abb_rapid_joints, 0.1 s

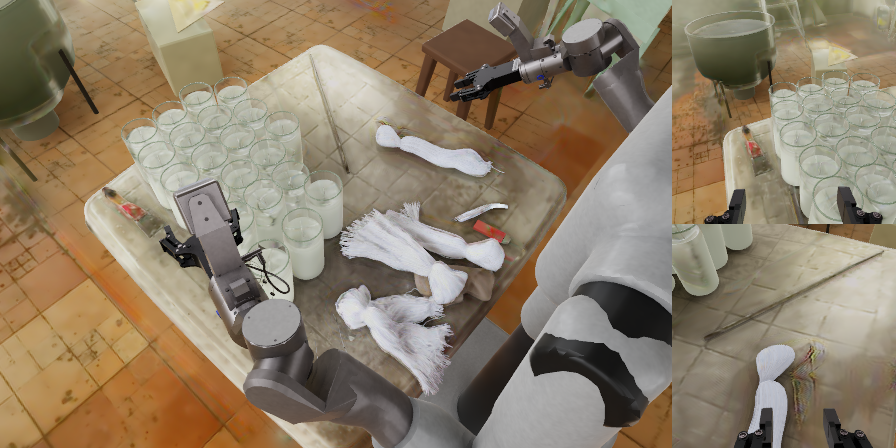R joints -11 25 22 -117 -2 49 50, 445 -311 188, 73 34 -60, 41 -91 -2, 38. L joints 6 12 -30 -127 0 48 -46, 470 338 318, 93 -24 -28, -26 -97 -3, 70. Camera 66 468 857, 40 -41 -82, -72 -70 0
T_ROB_R: MoveAbsJ [-11.0,24.8,21.7,-116.8,-1.8,48.7,49.8], vmax, fine, tool0;
T_ROB_R: g_MoveTo 38.0;
T_ROB_L: MoveAbsJ [5.8,12.4,-30.3,-127.2,0.3,47.9,-45.7], vmax, fine, tool0;
T_ROB_L: g_MoveTo 70.2;

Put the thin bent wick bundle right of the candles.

T_ROB_R: MoveAbsJ [-19.3,32.7,22.7,-118.2,-1.1,43.8,58.7], vmax, fine, tool0;
T_ROB_R: g_MoveTo 37.9;
